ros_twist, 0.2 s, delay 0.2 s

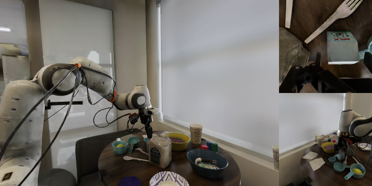R 594 164 73, 15 -7 -99, 34 94 -2, 77. Camera 171 -552 425, 44 89 -7, 90 -44 -2

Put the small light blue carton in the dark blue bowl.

twist: {linear: {x: 0.000, y: 0.000, z: -0.008}, angular: {x: 0.00, y: 0.00, z: 0.00}}
gripper: {position: 0.076}
